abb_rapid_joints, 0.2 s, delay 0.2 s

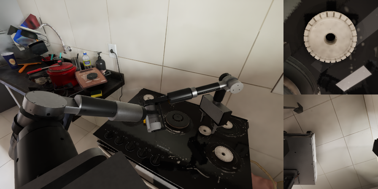R joints 137 -66 -90 -107 36 150 15, 463 -415 104, 4 1 -100, 1 -100 -1, 82. L joints -147 -93 130 -59 -33 107 -15, 733 238 57, 0 -1 -100, -37 -93 1, 82. Torso joints 553. Base. Head 51 34. Camera 112 57 623, 52 64 -56, 78 -63 1
T_ROB_R: MoveAbsJ [137.2,-66.2,-90.3,-107.0,36.3,149.6,14.7], vmax, fine, tool0;
T_ROB_R: g_MoveTo 81.9;
T_ROB_L: MoveAbsJ [-147.3,-92.9,129.8,-58.8,-33.1,106.7,-14.8], vmax, fine, tool0;
T_ROB_L: g_MoveTo 81.9;
Set_torso [553.2];
Set_base [0.0,0.0,0.0];
Set_head [51.0,34.0];

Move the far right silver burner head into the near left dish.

T_ROB_L: MoveAbsJ [-146.7,-92.8,129.9,-58.8,-32.9,106.0,-14.8], vmax, fine, tool0;
T_ROB_L: g_MoveTo 82.0;
Set_head [50.9,33.9];
